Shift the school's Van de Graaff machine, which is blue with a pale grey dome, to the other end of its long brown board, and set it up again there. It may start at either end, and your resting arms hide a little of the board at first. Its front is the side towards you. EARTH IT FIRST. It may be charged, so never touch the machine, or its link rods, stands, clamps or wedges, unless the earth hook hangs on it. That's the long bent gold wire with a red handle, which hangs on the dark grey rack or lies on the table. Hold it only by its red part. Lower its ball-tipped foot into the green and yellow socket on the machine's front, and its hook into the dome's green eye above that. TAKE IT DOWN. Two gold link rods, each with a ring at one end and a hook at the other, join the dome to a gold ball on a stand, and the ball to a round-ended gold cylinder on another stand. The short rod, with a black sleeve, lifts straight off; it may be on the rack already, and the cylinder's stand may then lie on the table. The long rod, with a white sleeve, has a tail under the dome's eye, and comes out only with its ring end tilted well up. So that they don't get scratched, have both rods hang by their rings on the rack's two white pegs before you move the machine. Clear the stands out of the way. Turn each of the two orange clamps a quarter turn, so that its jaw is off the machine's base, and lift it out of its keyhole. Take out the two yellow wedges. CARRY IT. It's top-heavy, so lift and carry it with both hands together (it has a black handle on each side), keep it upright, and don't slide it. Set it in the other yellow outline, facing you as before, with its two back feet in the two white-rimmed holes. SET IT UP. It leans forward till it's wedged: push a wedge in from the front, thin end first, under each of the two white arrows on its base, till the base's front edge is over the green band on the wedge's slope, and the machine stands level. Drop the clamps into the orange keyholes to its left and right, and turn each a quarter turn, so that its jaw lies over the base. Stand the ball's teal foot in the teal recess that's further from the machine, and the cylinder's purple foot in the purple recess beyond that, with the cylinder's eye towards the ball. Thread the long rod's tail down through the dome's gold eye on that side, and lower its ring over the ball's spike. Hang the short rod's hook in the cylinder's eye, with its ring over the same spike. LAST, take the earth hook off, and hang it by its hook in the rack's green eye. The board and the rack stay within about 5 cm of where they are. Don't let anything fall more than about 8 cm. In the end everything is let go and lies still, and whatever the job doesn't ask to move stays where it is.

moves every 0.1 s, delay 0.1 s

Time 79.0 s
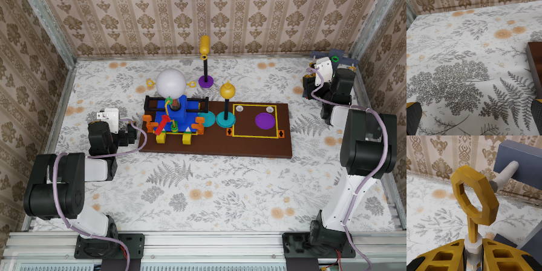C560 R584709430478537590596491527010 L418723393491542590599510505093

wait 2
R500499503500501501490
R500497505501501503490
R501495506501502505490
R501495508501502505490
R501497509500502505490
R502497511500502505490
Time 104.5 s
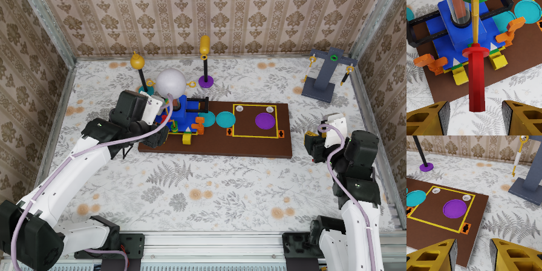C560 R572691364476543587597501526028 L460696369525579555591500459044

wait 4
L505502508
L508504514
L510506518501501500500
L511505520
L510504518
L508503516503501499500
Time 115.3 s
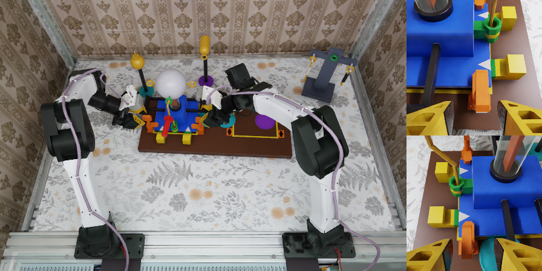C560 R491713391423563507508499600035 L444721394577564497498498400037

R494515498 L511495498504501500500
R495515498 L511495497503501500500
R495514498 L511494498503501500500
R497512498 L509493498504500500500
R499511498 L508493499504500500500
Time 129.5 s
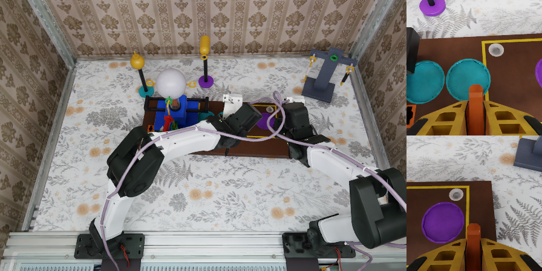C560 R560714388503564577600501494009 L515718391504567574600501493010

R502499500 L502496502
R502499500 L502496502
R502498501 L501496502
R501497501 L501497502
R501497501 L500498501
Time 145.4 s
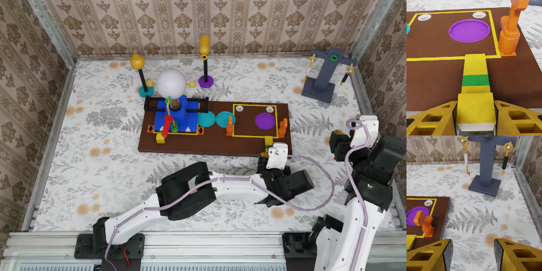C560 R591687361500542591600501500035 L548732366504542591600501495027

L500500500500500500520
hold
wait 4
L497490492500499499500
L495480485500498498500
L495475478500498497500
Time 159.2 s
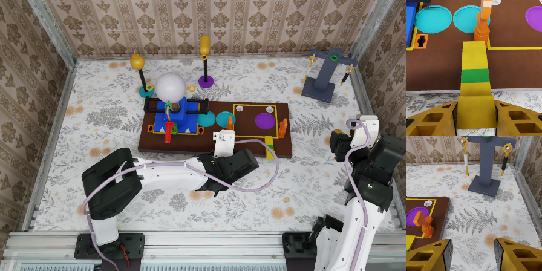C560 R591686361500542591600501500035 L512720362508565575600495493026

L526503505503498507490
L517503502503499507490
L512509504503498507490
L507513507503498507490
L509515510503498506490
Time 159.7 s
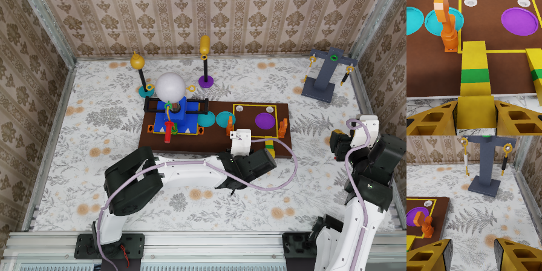C560 R591686361500542591600501500035 L524722364510565576600494492026

L505513509503498506490
L503510508503498505490
L502508508504498503490
L499507507504498503490
L495508505503498504490
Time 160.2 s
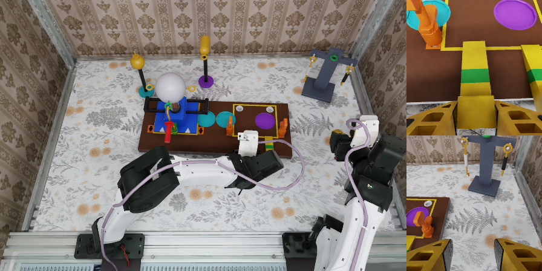C560 R591686361500542591600501500035 L528728366509565575600495492026

L493508503503498505490
L491509502503498506490
L490511502502498507490
L488513502502498508490
L487511502502498507490
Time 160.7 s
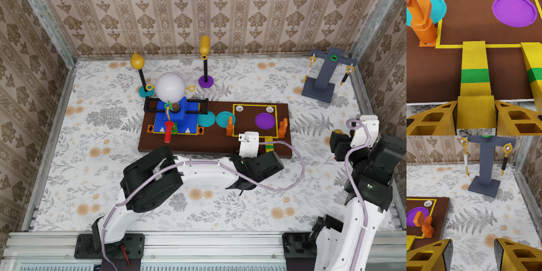C560 R591686361500542591600501500035 L529730366509565575600494492026

L488508502503498507490
L488506502503498506490
L488506501503498507490
L487507502502498507490
L486507501502498507490
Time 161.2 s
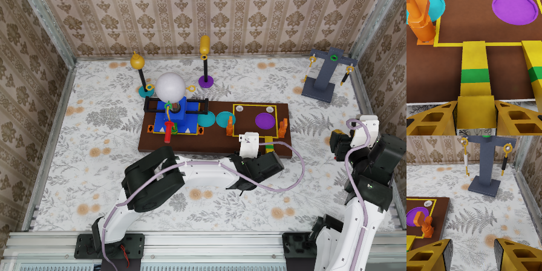C560 R591686361500542591600501500035 L529731366509565576600494493026

L487507501502498507490
L489506500501499506490
L492505500500499505490
L494503499500500504490
L496502498
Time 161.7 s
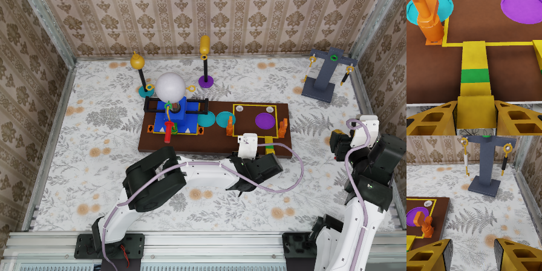C560 R591686361500542591600501500035 L527732367505563577600499494026

L498501499
hold
hold
hold
R491503506494504505507 L501500499499500500524
R482506512488508510507 L501500500499500500524
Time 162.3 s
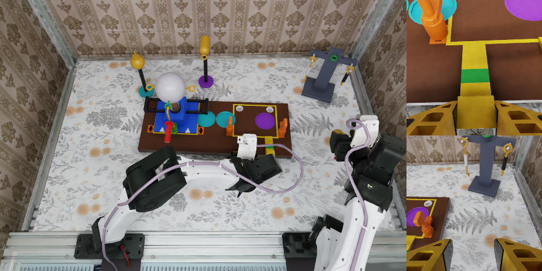C560 R591686361500542591600501499037 L526732366504563577600501494027

R463505520483504514500 L501499500500500499520
R454507524480503517500 L502499500
R448509524477501517500 L499488492500499498500
R444509523477499517500 L496478486
R443508522476498516500 L495471479500498498500
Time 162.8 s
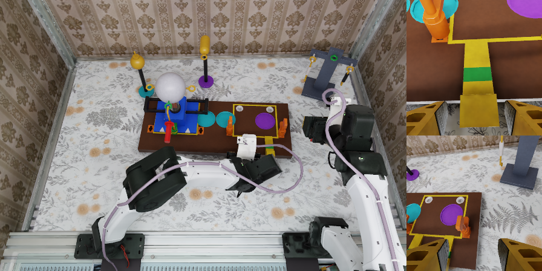C560 R571685372485558580598517506042 L525733366503564577600503494048

R442508520476497516500 L496463474500498497500
R440506519476496515500 L490456469498498497500
R438507518475495515500 L482453467496499497500
R436508517474494515500 L466448473492498497500
R434508516474493516500 L451449478487499497500
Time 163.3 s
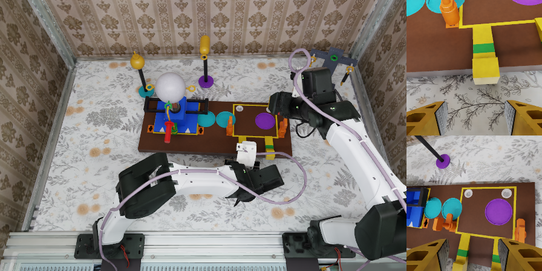C560 R547685385468572562593535507042 L522725355501567575600506493048

R433511516475492516500 L441453481484499498500
R433514516475491516500 L437457483483499499500
R435525516477491515500 L440461486482501497500
R437533516479491515500 L443465486481503496500
R444547512480492513500 L447469491481507491500
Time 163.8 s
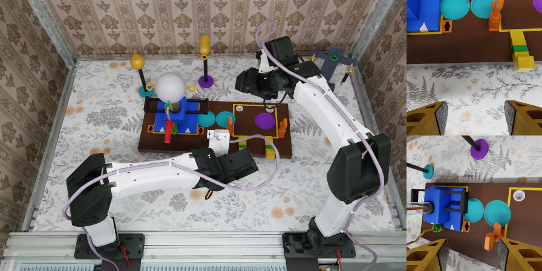C560 R522687400451576543585552507042 L502706351503577564600501495048

R448553512482493511500 L451472496481511486500
R454556510484493510500 L452479503482513481500
R457555510487494509500 L457482508484515478500
R464547507489494508500 L464487511487516475500
R469540504490495507500 L472487512489517473500
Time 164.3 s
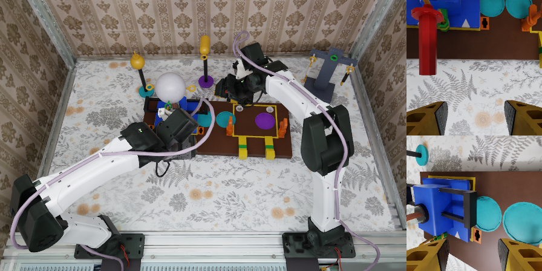C560 R508708406442578524580560500042 L476697356516587547599484497048

R476523500493496506500 L477486517492517472500
R482512497495497505500 L480482522496516470500
R485505494496497504500 L479485532500515470500
R487505494497497503500 L477488543503513471500
R488507492496497503500 L480495556508511474500
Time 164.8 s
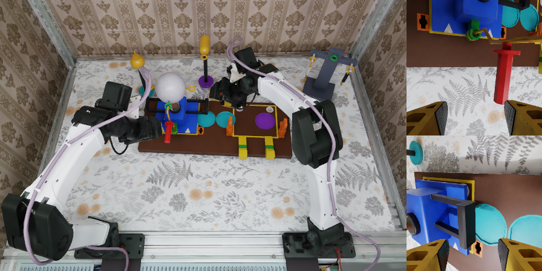C560 R504715409440577521578562499042 L454699367538586535591459501048

R488508491496497502500 L482496566514509476500
R490509492496497502500 L489500568519507478500
R494508495497498501500 L492504570520506481500
R499505498 L495508567519505483500
L494511566517504484500
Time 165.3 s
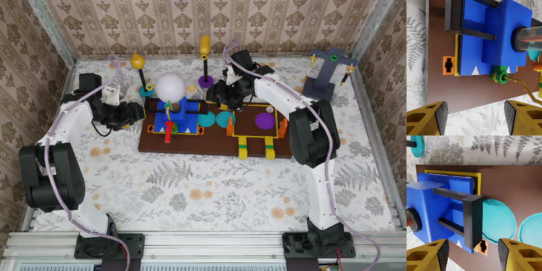C560 R500716407437576517577564499042 L442712389554576535581442502048

L494510557515503485500
L494508549514503486500
L500494534513504489500
L504482524513504491500
L508475517512505492500
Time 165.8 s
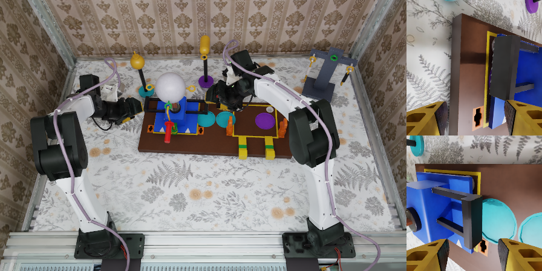C560 R500717406437576516577564499042 L437725403560570539575434502048

L508475514511504493500
L507477512510504493500
L507479510509504494500
L506481509508504494500
L505485506506503495500
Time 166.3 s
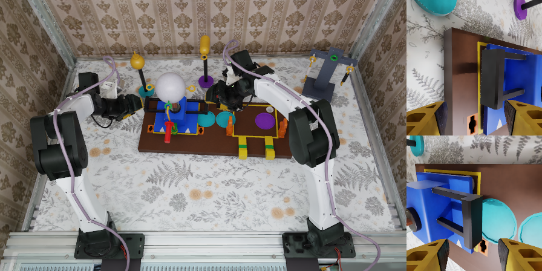C560 R500717406437576516577564499042 L438722406563566542573432497048

L503490502504502497500
L502495500
L500497499
L500498499
hold
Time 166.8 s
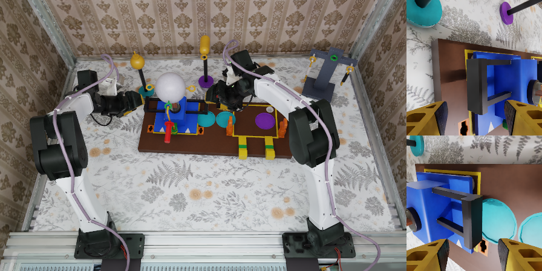C560 R500717406437576516577564499042 L439719408566562543571430492048

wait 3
R494505502 L505504503500499500495
R490510504501501500500 L509508507501499500495
R487513507 L511511509
R486515508 L512514508
R487517507 L513518504497499500500
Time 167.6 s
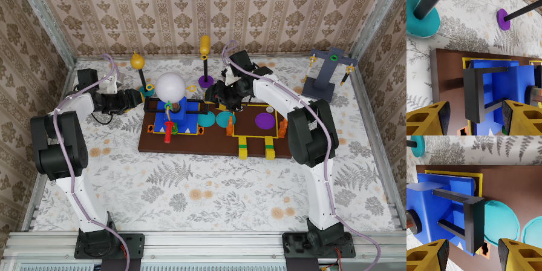C560 R499718407437576516576565498042 L440718410566559546571430489044

R490514506 L511522502495499501500
R492511506 L509525501494499501500
R492511506 L508528500493499501500
R492514505501501499500 L508528500493499501500
R493517504 L508526501493499501500
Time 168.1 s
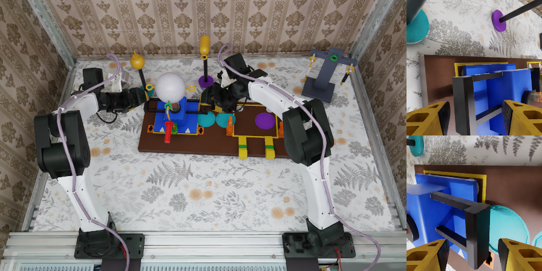C560 R495720407436575516576565499042 L443718411567558546570430487044

R495514504 L506523500494498501500
R496510504 L504521500495498501500
R497508504 L503519500495498501500
R497508504 L502520499495498502500
R497508504 L502521498494498502500
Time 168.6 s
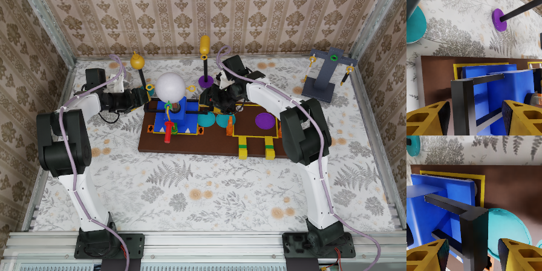C560 R494723407436575516576565498042 L444719412567558545570429487044

R498507503 L502521498494498502500
R499504502 L502519497494499501500
R500500502 L501514497496499501500
R500499502 L500507498
L500502498
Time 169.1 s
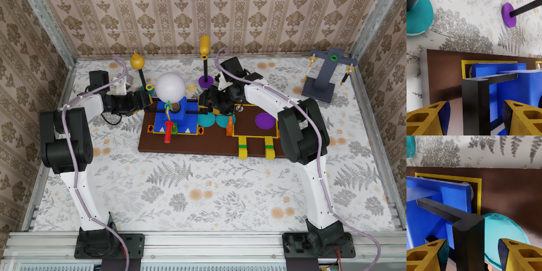C560 R494725408437576517577564498042 L445724412566561543571430492044

hold
hold
R500499500500499500460 L501499500500501499460
R500499500500499500460 L501499500500501499460
R500500499499500500480 L500499500500500500479
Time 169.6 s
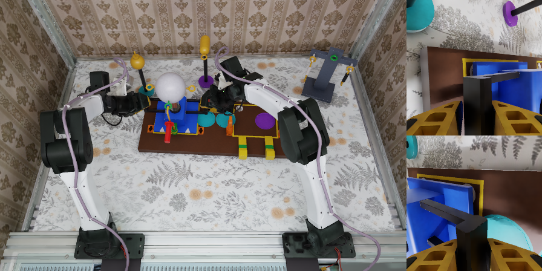C560 R494724408437576517576564498020 L445725411566561543571430492022

R501501499499499500480 L499500500500500500480
R501501499499499500480 L499500500500500500480
L500500500500500500480
hold
hold
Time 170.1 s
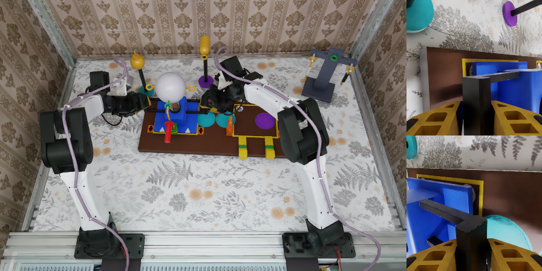C560 R494724409437576517577564498020 L445725412566561543571430492021

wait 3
R500501498
R501490496 L500491498
R502480493 L500483496
R503470491498499499490 L500474494498500500490
R504461489497500499490 L500466492496500500490
R504447489497500500490 L500453492496500500490
R505440487497499500490 L500443491496500500490
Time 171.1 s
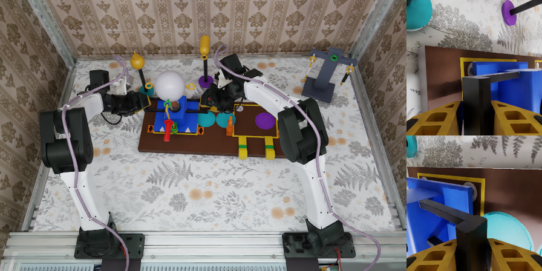C560 R494722408438577515578563496020 L445723411566562541570429494021

R505441490497499500490 L500433495499498501490
R503444494499498501490 L500425500503498501490
R509435497504497504490 L507424506506496502490
R516430497507496506490 L513426509507495502490
R529442495507496506490 L526437508507494501490
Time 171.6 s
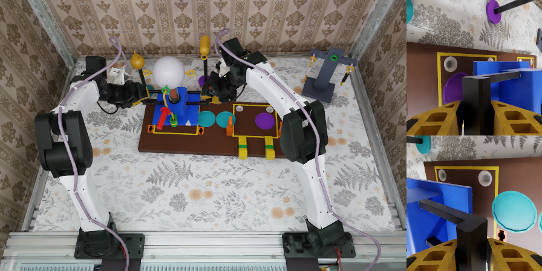C560 R496708407440580511579560493020 L447710410567565536570429498021

R536449494508495505490 L534444507508494501490
R528455492508495505490 L525450506509494500490
R531455490510496505490 L529451507511495499490
R533456490511496505490 L532451507513496498490
R527456490511496505490 L526452508514496498490
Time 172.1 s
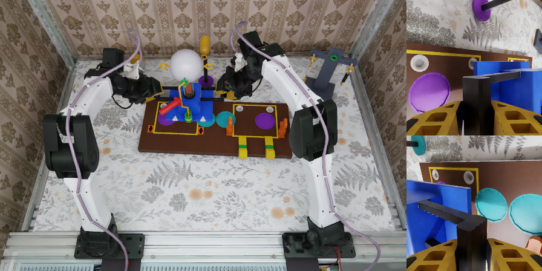C560 R509705407440580508579560492020 L460706409564568535572431502021

R529457491511495505490 L528459510513496498490
R531460489510495505490 L530467508510496498490
R526462487509496505490 L525470507509496498490
R532462486509496504490 L531467508510496497490
R534462486509496504490 L534464510511496497490
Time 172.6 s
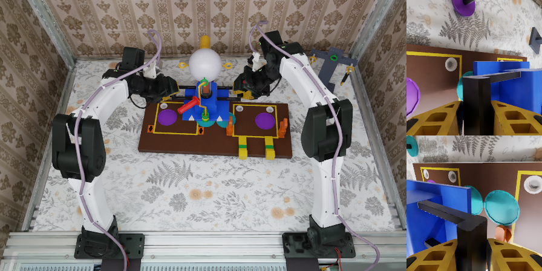C560 R522704407439579509579561493020 L473705409563569536573432502021

R528462487509496504490 L527464511511496497490
R532463486508496503490 L531465510511497497490
R535464486508496503490 L535466511511497497490
R529464487508497503490 L529466512511497497490
R534467488508497503490 L534467513511498497490
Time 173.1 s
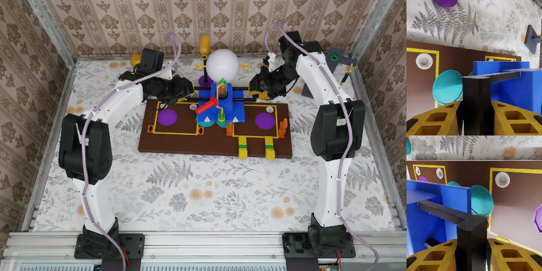C560 R534704406439579507579561494020 L485704407562569536573432503021

R537470490507498503490 L537467514511499496490
R530471490507498503490 L530468514511499496490
R533470490507498503490 L534468513511499496490
R535470490507498503490 L537468512511499496490
R529469491507498503490 L531467514511499496490
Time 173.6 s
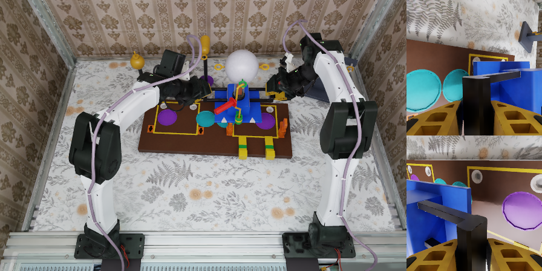C560 R547704405439579507579562494020 L498704406562569537573432503021

R533471495509498503490 L534469514511499496490
R534475498509499503490 L536471513511500496490
R525477499509499503490 L530472513511500496490
R519487501508499503490 L522483511510500496490
R512495502507500503490 L514492509509501496490
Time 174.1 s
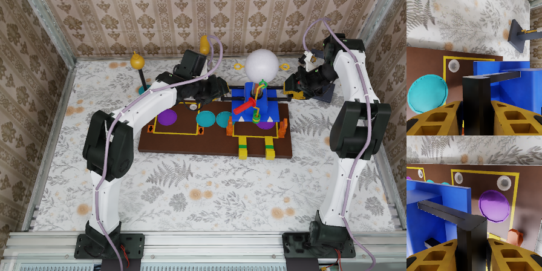C560 R562702405440579511579561496020 L513703407563567539573431500021

R506496502506500504490 L510492507508502497490
R504499501505500504490 L507497508507501497490
R503499500506501504490 L506499508507501497490
R502497500506501504490 L505498508508501497490
R502496500505501504490 L504496508507502497490
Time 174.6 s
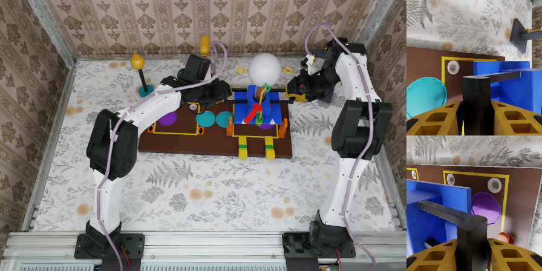C560 R563707405440579511579561496020 L514708407563567538573432500021

R502490500506501503490 L504490509508501496490
R501490499505501504490 L504490508508501497490
R501492498504501504490 L504491507507502497490
R501491498504501504490 L503490508507502497490
R501492498503501504490 L503490508507502497490
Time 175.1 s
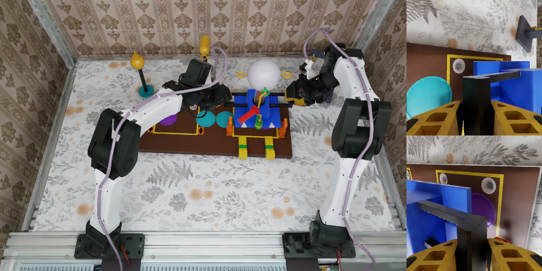C560 R563711405440579511579561495020 L514712407563568538573432500021

R500491497503501504490 L503489507507502497490
R500489498503501504490 L504488506507502497490
R500488497503501504490 L504486506507502497490
R500487498503501504490 L504485507507502497490
R500487498503501504490 L503485507507502497490
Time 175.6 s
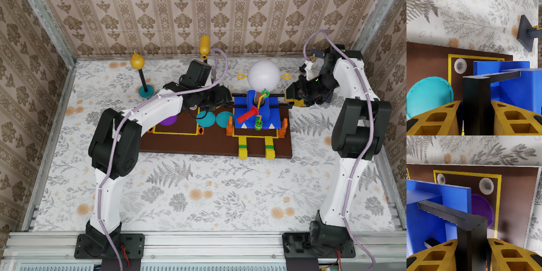C560 R563712405440579511579561495020 L514713406563567538573432500021

R500487498503501504490 L503485507507502497490
R500487498503501504490 L504485506507502497490
R500486498503501504490 L504485506507502497490
R500485499503501503490 L504484506506502497490
R500485498503501503490 L504484505506502497490
R499486498502501503490 L504486504505502497490
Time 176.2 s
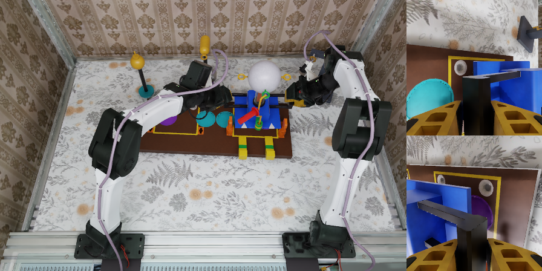C560 R563712405439578512579562497020 L514713407563567540573432498021

R498489497501501503490 L502488503503501498490
R496493498499500503490 L500491501
R495496498499500503490 L499493500
R495497498498500503490 L498494500
R495497498498500503490 L498494500
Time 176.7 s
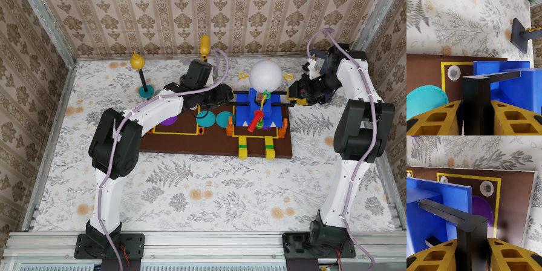C560 R565710405439578515579562498020 L516711408565564541572431494021

R495497498499500503490 L498494499
R495497499 L499494500
R495497499 L499495500
R496497499 L499495500
R496498499 L499496500
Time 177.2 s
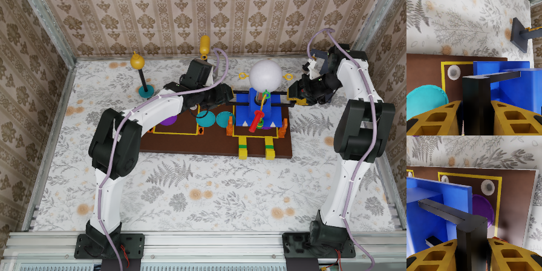C560 R564710405439578514578562497020 L516711408565564541572431494021

R496498500 L499496500
R496498500 L499496500
R497498500 L499497500
R497498501 L500497501
R497498501 L500497501
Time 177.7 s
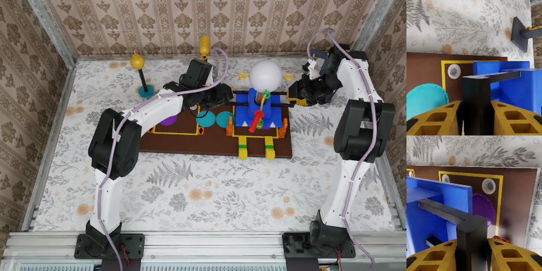C560 R564710405438577514578563497020 L515711408565565540572431494021

R497498501 L500497501
R497504503 L500503502
R497509505502500501490 L500509502
R497514504 L500513502
R497518504 L499517502500500499490
R497516504 L500516502
R498515506 L501517503
R499515507 L501517504
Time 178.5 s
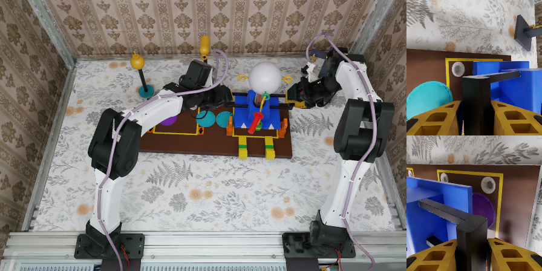C560 R563712404437576513577564496020 L515712407564566540573432495021

R499518506 L502519504
R500519505501501499490 L502520504
R500519504 L503521504
R500519504 L503521505
R501518504 L504520505
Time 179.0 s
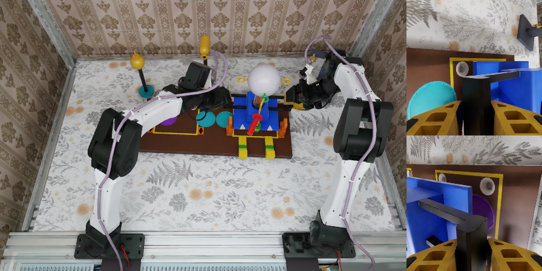C560 R563715404436576513576565496020 L514714407564566540574432495021

R502514505 L504517506
R502512505 L505516506
R502512505 L505516506
R503512504 L505516506
R503512504 L505516505
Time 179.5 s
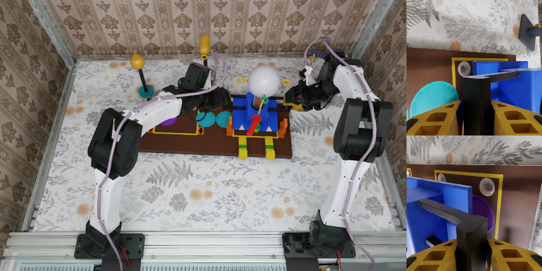C560 R562716404435575514575566497020 L513715407564566540574432494021

R503511503 L505515505
R503509503 L505512504
R502506502 L504509502
R501504501 L503505501
R500503499 L502503499
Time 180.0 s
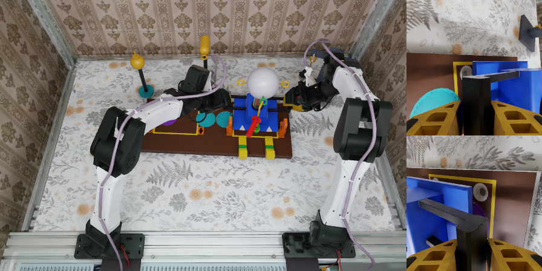C560 R563718405437576516577564497020 L514718409566564541572431492021

R500503499 L501503498
R500503499 L501502498
R500503499 L501502498
R500503499 L501502498
R500503499 L501502498
R500503499 L500502499
R500503499
R500503499
R500500497 L500500498
